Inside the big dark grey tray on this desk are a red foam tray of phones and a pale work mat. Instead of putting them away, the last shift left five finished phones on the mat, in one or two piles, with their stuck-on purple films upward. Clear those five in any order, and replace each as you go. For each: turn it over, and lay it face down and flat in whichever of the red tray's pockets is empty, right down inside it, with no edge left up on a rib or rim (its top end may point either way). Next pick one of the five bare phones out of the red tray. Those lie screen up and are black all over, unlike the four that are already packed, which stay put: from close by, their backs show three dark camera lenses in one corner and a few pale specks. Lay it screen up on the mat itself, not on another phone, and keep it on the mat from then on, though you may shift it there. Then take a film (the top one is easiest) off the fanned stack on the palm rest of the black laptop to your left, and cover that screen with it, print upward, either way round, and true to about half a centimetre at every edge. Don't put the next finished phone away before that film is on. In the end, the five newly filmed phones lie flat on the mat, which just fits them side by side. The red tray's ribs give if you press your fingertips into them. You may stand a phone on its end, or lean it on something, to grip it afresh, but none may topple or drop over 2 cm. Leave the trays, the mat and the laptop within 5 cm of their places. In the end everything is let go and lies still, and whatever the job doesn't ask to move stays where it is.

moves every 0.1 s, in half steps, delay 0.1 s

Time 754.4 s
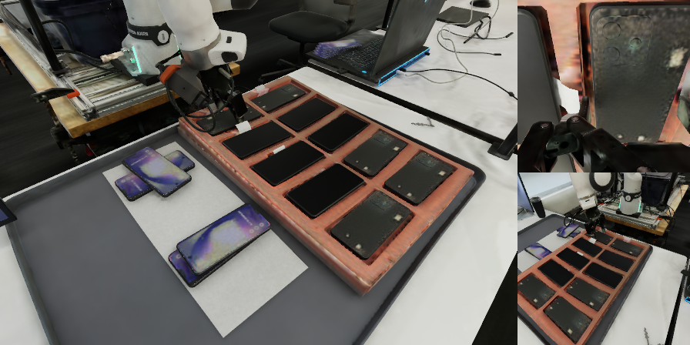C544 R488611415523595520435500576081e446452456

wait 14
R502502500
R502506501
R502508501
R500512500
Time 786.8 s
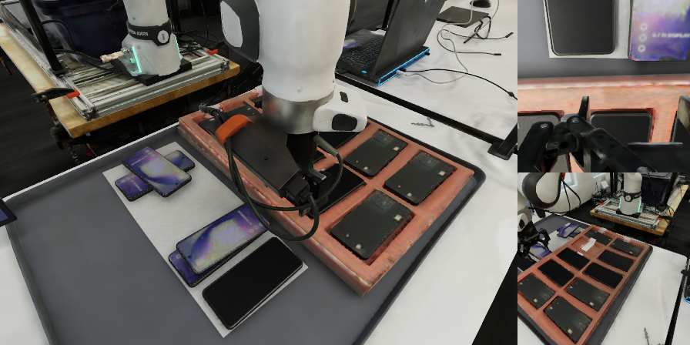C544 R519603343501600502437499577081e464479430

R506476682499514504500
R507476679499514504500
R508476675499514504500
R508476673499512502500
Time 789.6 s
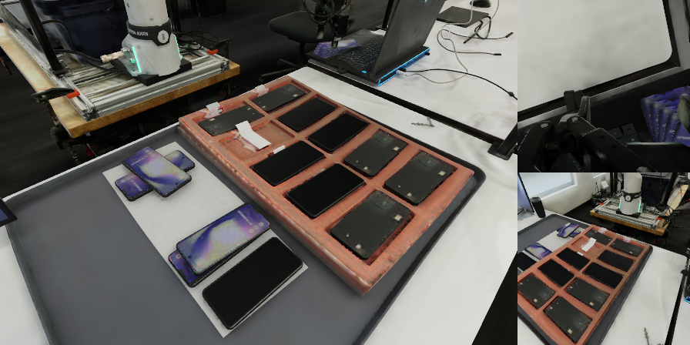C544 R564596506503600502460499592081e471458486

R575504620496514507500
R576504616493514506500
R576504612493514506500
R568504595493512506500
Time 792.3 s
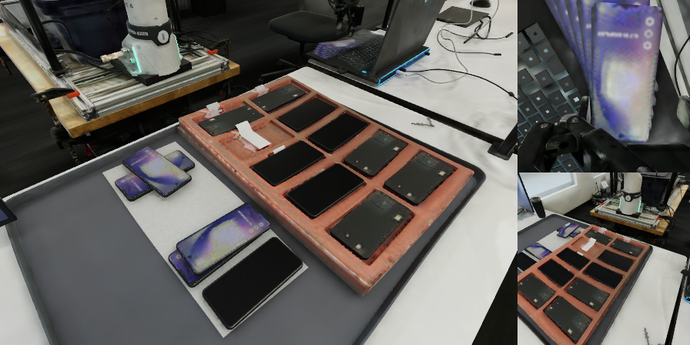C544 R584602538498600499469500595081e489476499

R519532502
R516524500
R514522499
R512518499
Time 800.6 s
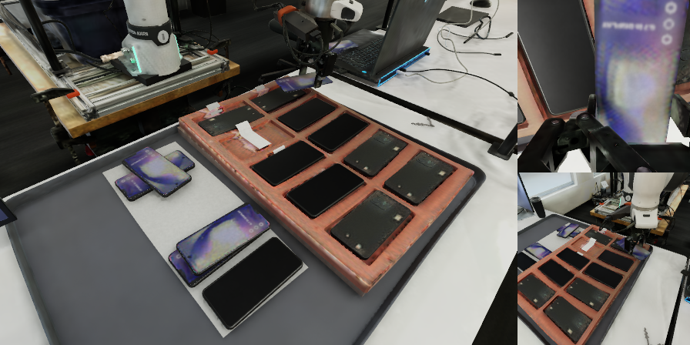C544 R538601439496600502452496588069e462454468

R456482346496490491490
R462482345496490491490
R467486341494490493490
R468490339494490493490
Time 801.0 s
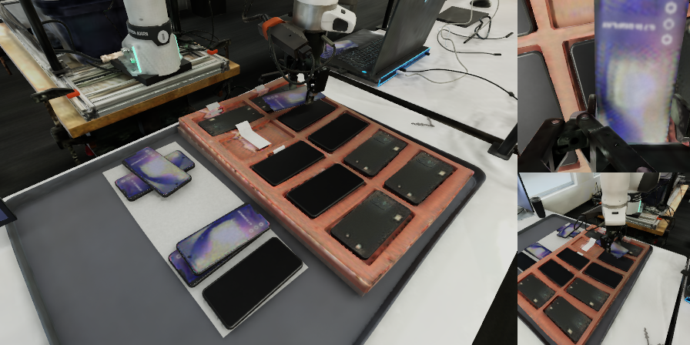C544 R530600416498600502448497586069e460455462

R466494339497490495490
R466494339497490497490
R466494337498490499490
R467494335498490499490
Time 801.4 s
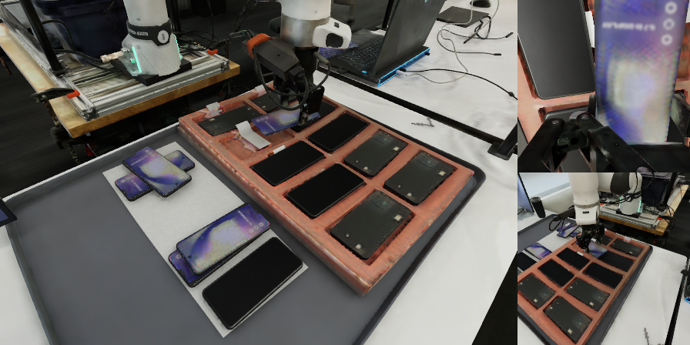C544 R523601393499600501444498583069e460458454

R467494335497490497490
R467494333497492497490
R467494333498492499490
R467494331498490499490
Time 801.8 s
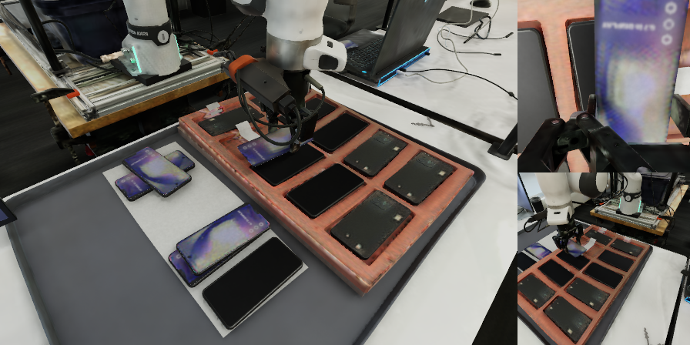C544 R515601367499600502440498580069e460465442

R468494329496490499490
R468496329496490499490
R468496327496490499490
R468496327498490499490
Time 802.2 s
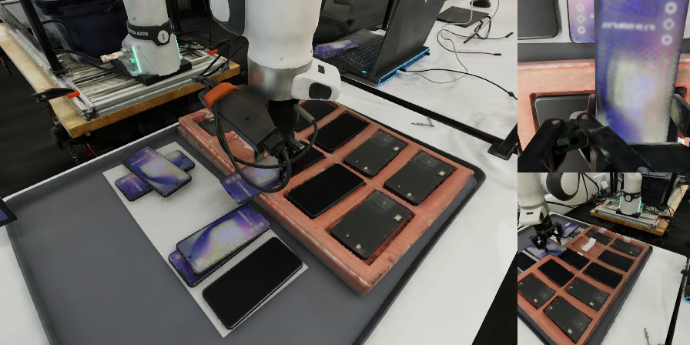C544 R508601345499600502436498577069e459474432

R472496338496492499490
R475496350495494497490
R479496367496496499490
R482494379
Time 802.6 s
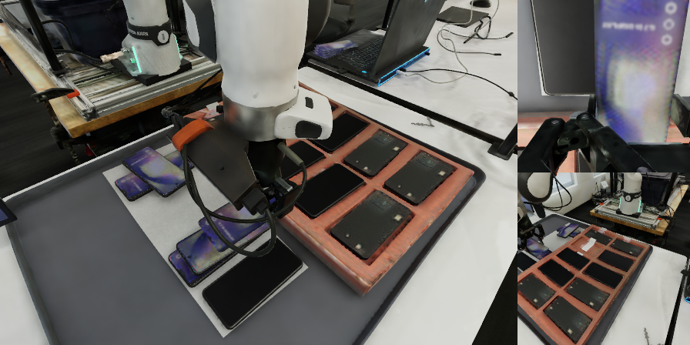C544 R503602328499600502434498575069e458483423

R487508394
R490522406
R498544431493498497490
R507556453493500497490
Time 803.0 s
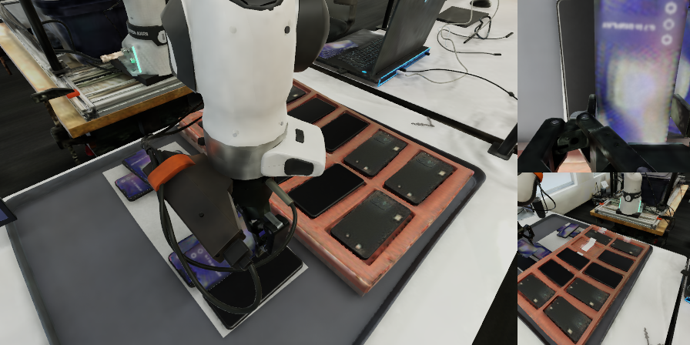C544 R500606317499600503434498575069e458493417

R511550469
R516538472493500497490
R515514470491500498490
R513496468489500498490
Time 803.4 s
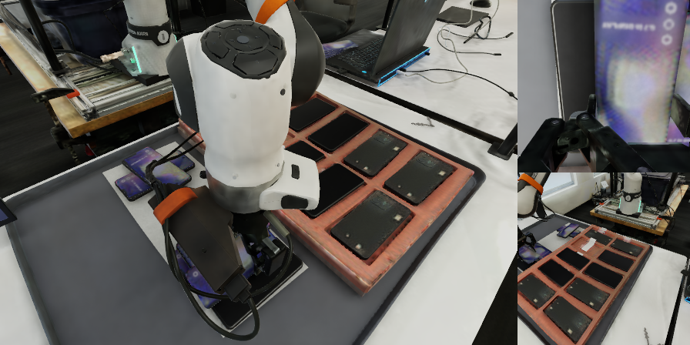C544 R500616317499600505434496575069e458500414

R509484469489500498490
R507480470489500498490
R508480471489500498490
R506482474491500498490
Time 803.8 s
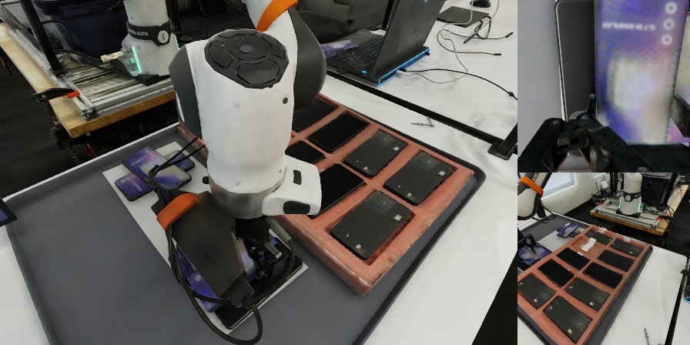C544 R501616316499600504434497575069e458502414

R505486478491500498490
R501492485494500499490
R498496492
R496498499
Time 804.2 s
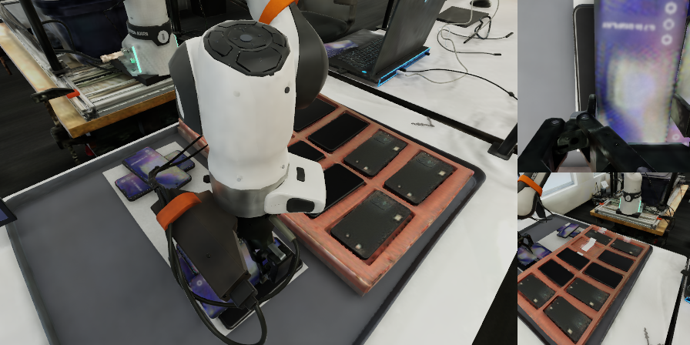C544 R502614313501600500433500575069e458502414

R494498501
R494498501
R497500503
R497500503
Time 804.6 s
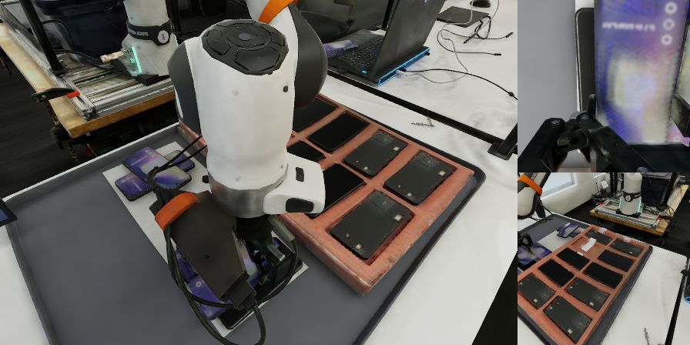C544 R502614312500600500434500575069e458502414

R499500504
R499500504
R499500504
R499500504
R499500504
R507504503
R516508500
R516508498
R518512496
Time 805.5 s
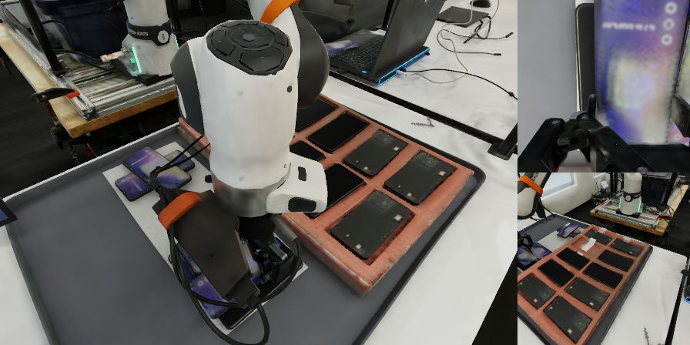C544 R503614313500600500433500574069e459502414

R517514492
R518516490
R519516485
R517516484
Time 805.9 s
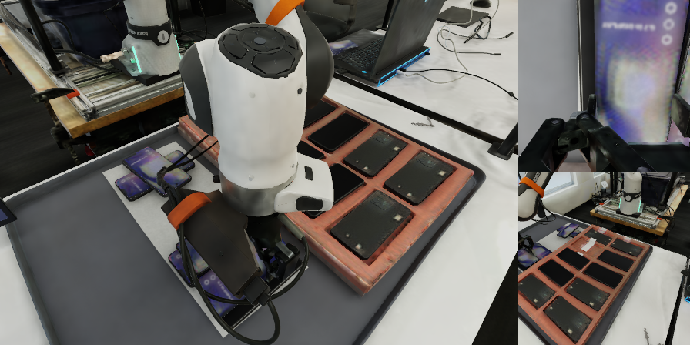C544 R505616314500600500432500573069e460503414

R517516484500502500490
R513516485
R509516486
R507512488
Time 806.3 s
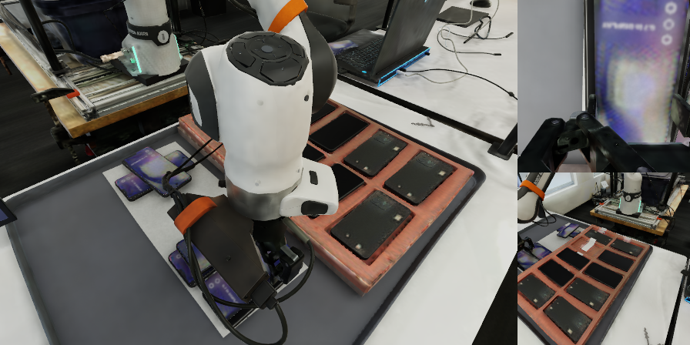C544 R506617314500600500432500573069e460504414

R507510488
R506506488
R506504490
R506504490
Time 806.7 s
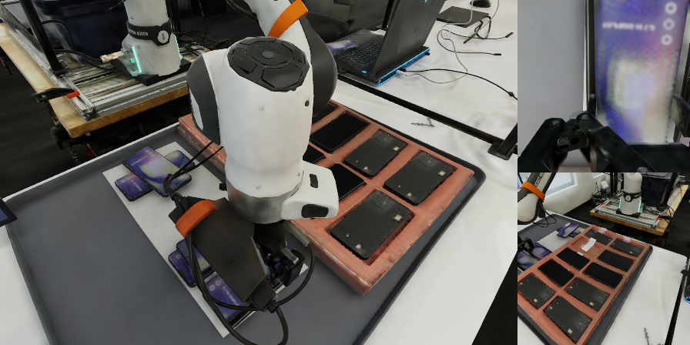C544 R506618313500600500432500573069e460506414

R506504490
R504504491
R504500493
R503498495
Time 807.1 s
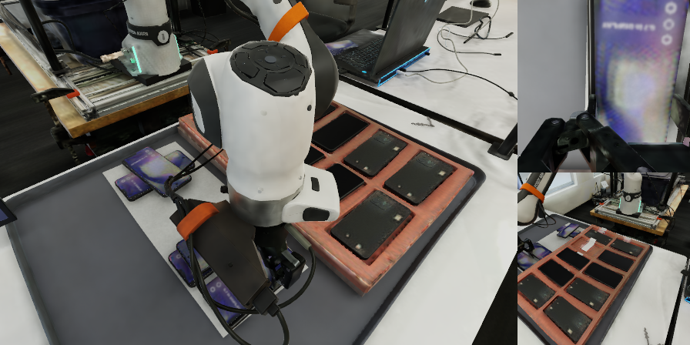C544 R507619313500600500432500574069e461507414

R501498498
hold
hold
hold
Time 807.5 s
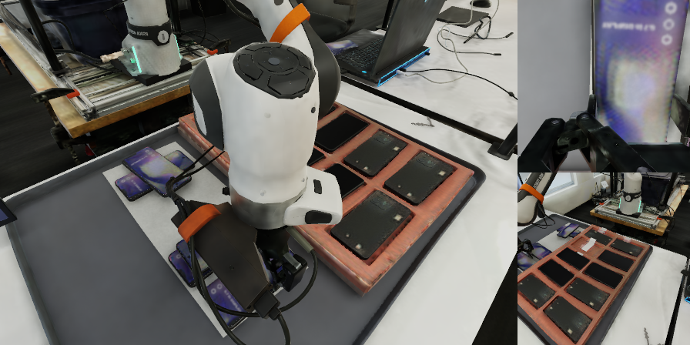C544 R507619312500600500433500574069e461508413

hold
R500498502500500500514
R500498502500500500509
R500498502500500500509
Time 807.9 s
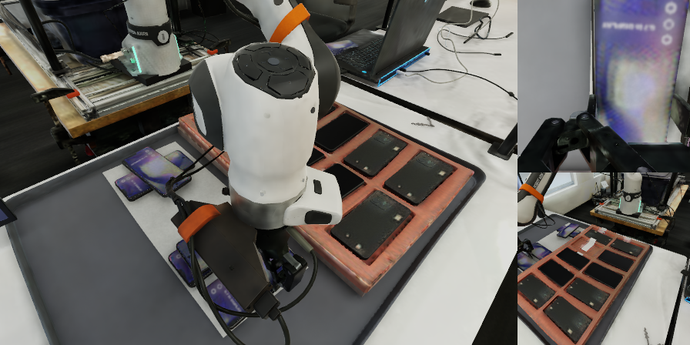C544 R507619312500600500433500574078e461508413

hold
hold
hold
hold
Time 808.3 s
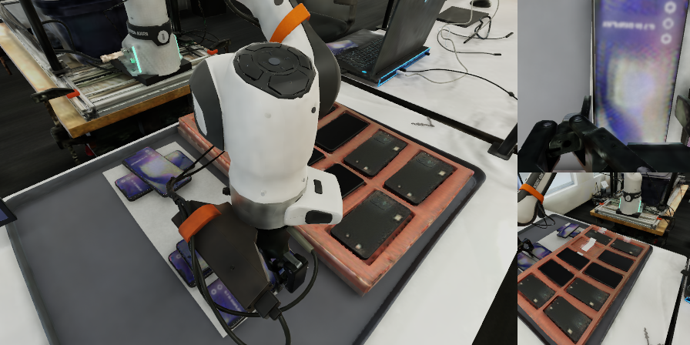C544 R507618312500600500433500574078e460507413

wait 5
R498484500
R498468500
R488440511501508504510
R477418524502514508510
R458432547501528514507
R441452565501536520500
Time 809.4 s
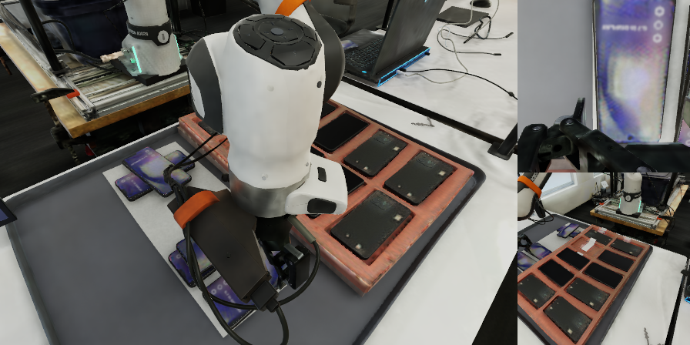C544 R506610312498600499438499578088e460502415

R428478580502544524500
R424492588502546526500
R422496588500548527500
R421494584498548527500
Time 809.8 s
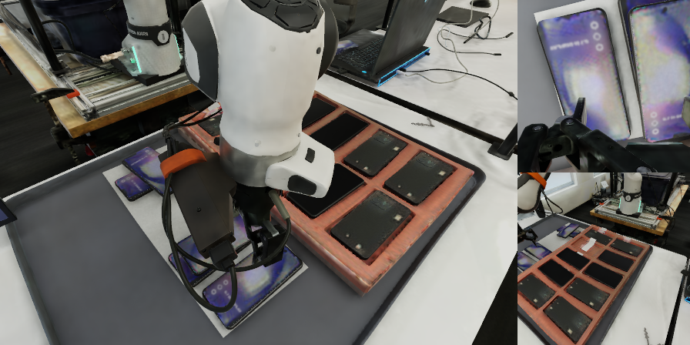C544 R497608321487599503457492590088e462493420

R423492582498548525500
R424490579498548525500
R424488579498548525500
R424486579498548525500
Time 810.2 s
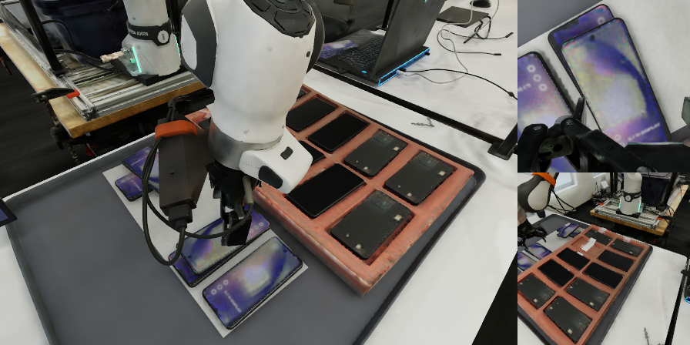C544 R487608331476597507482488598088e463486424

R426486579497548523500
R426486579497548523500
R428486579499548523500
R428484579500548525500
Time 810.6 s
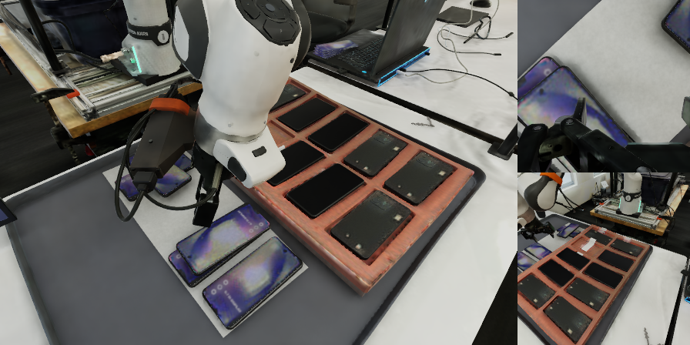C544 R476608342467593514508488599088e465482428

R430484576498548525500
R431484574498548525500
R431486574497548523500
R433486573497548523500
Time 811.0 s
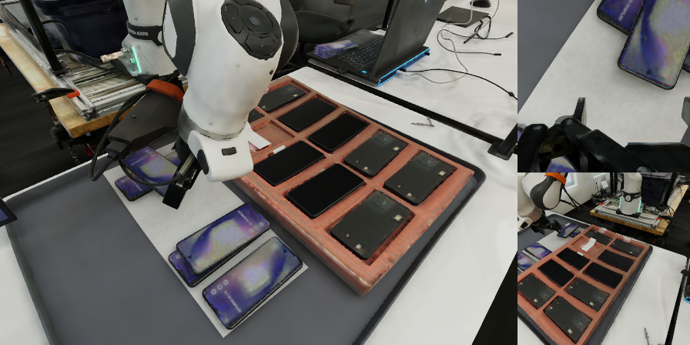C544 R466608352460588524533490594088e465479431

R435486573497546521500
R440486569497546521500
R451486563498540517500
R461486554497536515500
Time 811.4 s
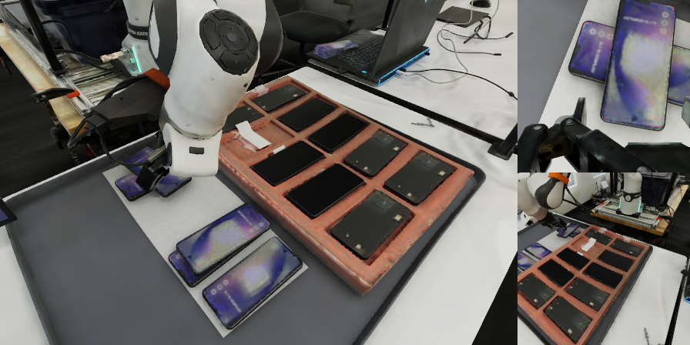C544 R456607361455583533554496584088e465477432

R475486543498528509500
R485486534497522505500
R495488524498514500500
R502488516498510499500
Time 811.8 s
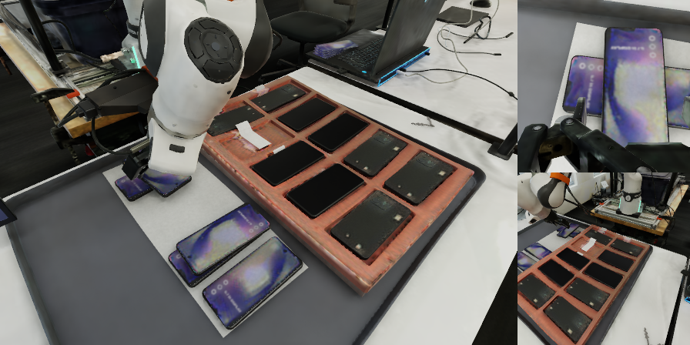C544 R452607365454581537563500578088e465477433

R507490513497506497500
R509490510499506496500
R509490510499506496500
R508490508499506496500
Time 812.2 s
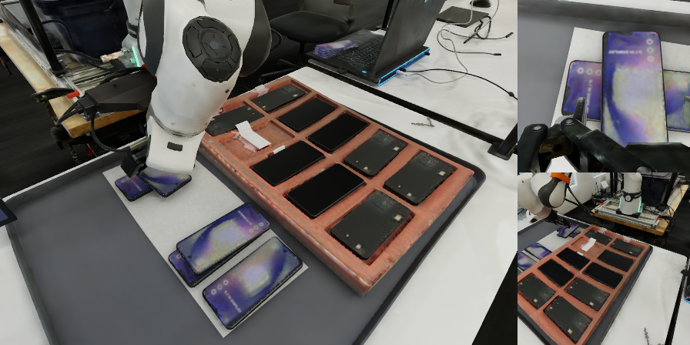C544 R452607366454581537563500577088e465476433

R506492507
R503494505
R501496504
hold
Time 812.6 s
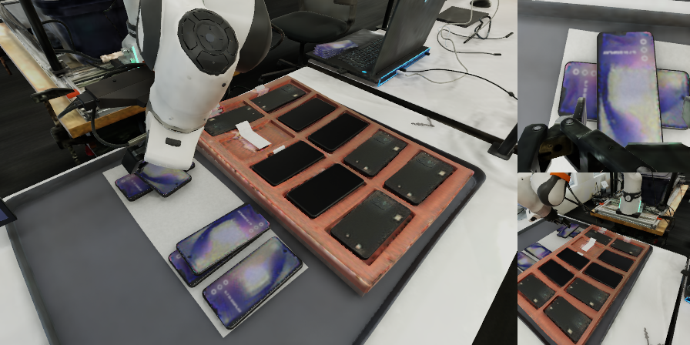C544 R453605367456582538565500576088e465475434

hold
hold
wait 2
R491518506
R484534512
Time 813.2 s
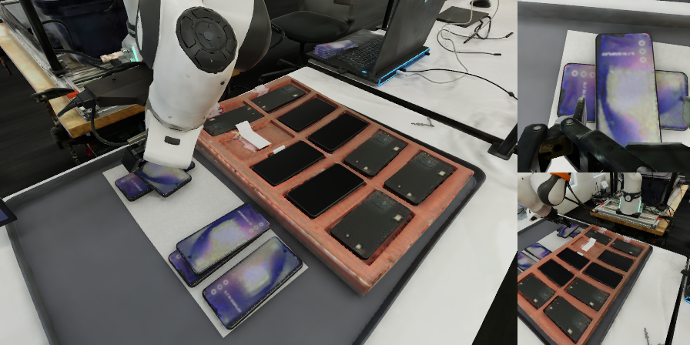C544 R452605367456582538565500576088e465475434

R484534512
R483542508
R484544504
R486546501
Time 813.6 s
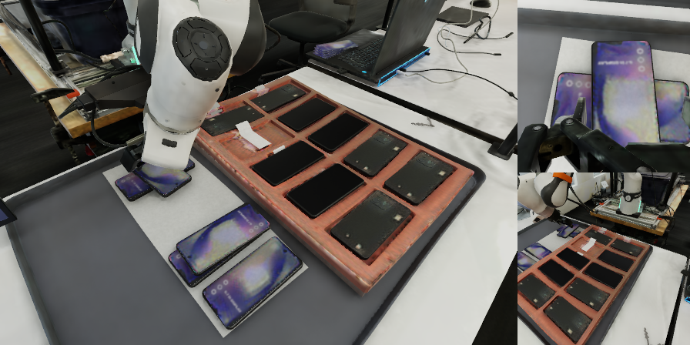C544 R450609371456581539566499575088e465475434

R487542499
R489538496496496499500
R490536494496496499500
R492532494
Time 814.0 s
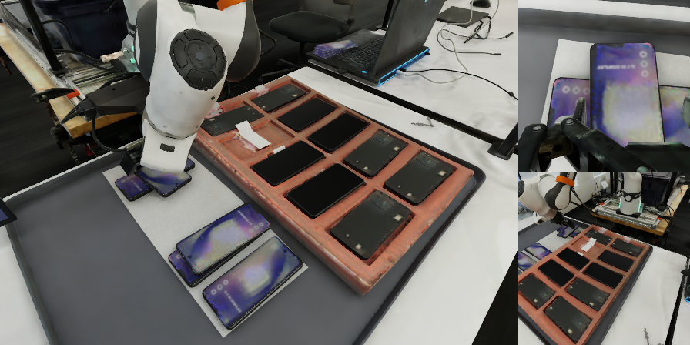C544 R448612373456581539566500575088e465476434

R492532494
R492532494
R494530491
R496526491
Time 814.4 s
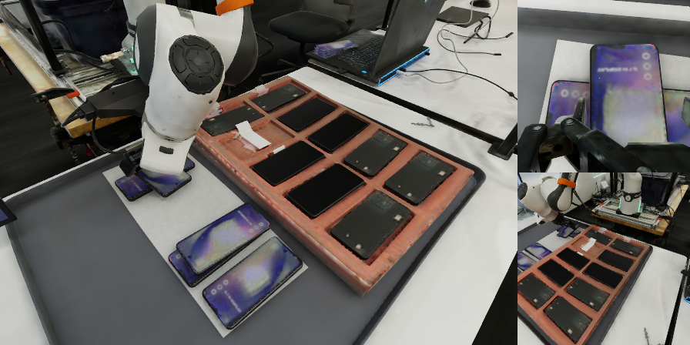C544 R447614373455581539565500576088e466476434

R499522488
R499520488
R501518487
R501518487
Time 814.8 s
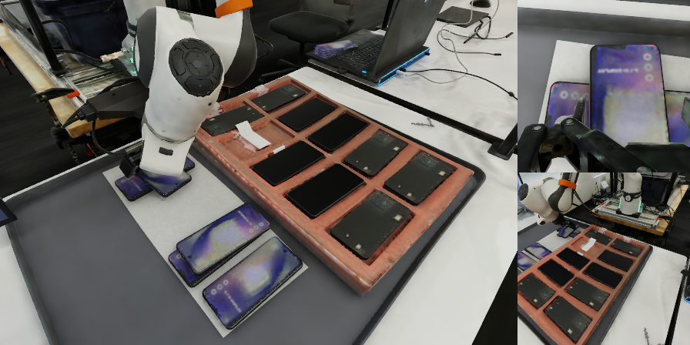C544 R446615373455581538565500576088e466477433

R500516490
R501512494
R501508496
R501502496
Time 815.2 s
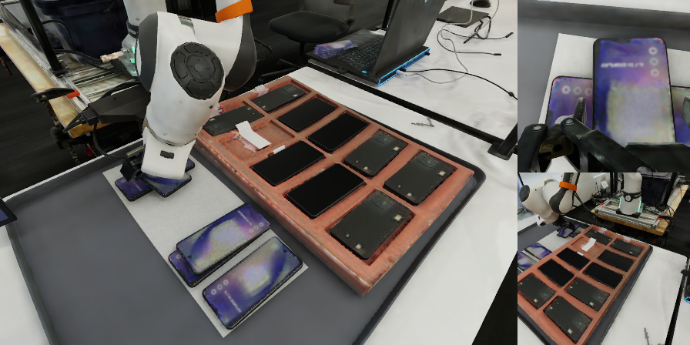C544 R446617373455581537565501576088e466477433

R501500496
R499498496
R501496496
R501496496
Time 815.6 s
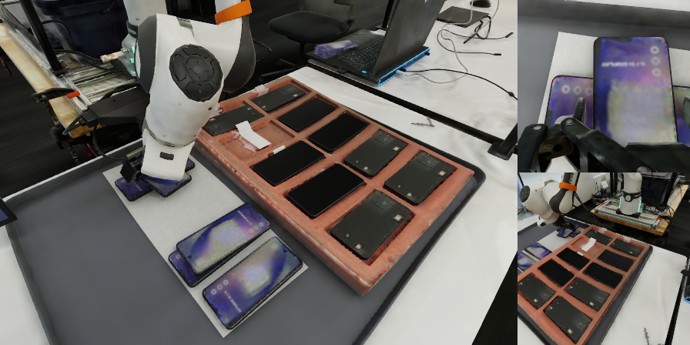C544 R446617372456582537564501576088e466478433

R503496497
hold
hold
hold
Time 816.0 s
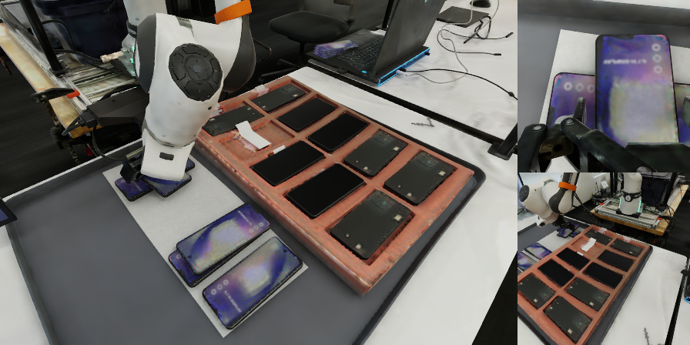C544 R447617372456582537564501577088e466478432

hold
hold
R499498502502500500460
R499498502502500500460
R499498502502500500460
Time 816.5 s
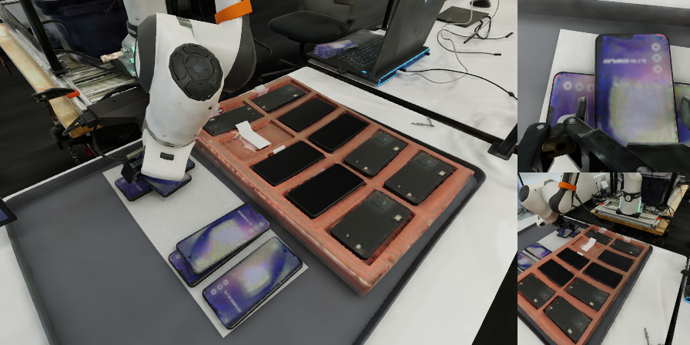C544 R447617372456582537564500577075e466478432

R499498502500500500469
R499498502500500500469
R499498502500500500469
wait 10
R499486502
R499474502
R502444500499498496490
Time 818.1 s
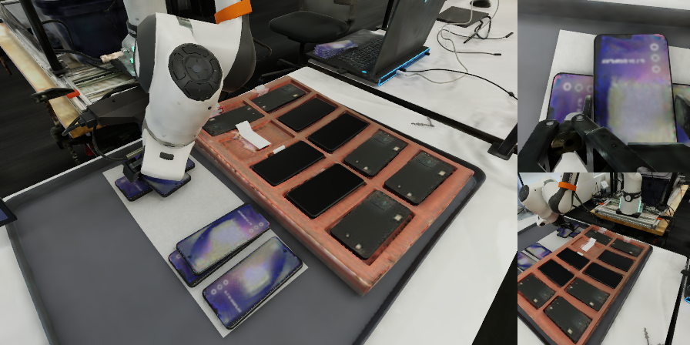C544 R447617372456582537564500576075e465476433

R505420497498496490490
R513420495491490478490
R519432495486486466490
R526454496482482457490
